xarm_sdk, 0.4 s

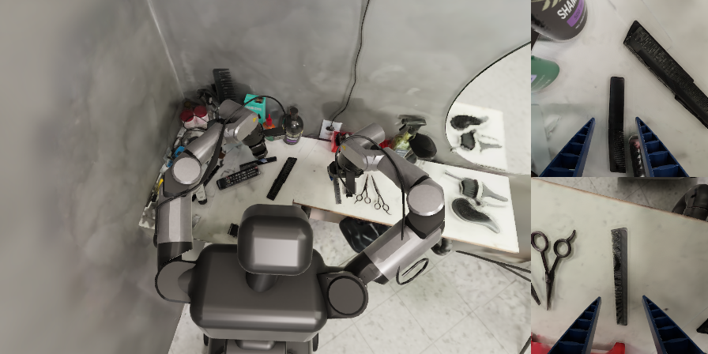R 427 -275 60, 6 0 -100, -5 100 0, 51. L 520 23 54, 10 -28 -96, -94 -35 0, 49. Camera -104 -21 1075, 46 2 -89, 5 -100 0
right.set_servo_cartesian([426.6, -274.6, 59.7, -179.8, 3.3, -177.2])
right.set_gripper_position(431)
left.set_servo_cartesian([519.6, 22.6, 53.5, 179.8, -17.2, -69.7])
left.set_gripper_position(415)

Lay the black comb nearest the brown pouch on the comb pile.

right.set_servo_cartesian([426.7, -274.8, 59.7, -179.7, 3.3, -177.2])
right.set_gripper_position(442)
left.set_servo_cartesian([518.5, 25.6, 15.6, 179.6, -16.8, -69.5])
left.set_gripper_position(422)
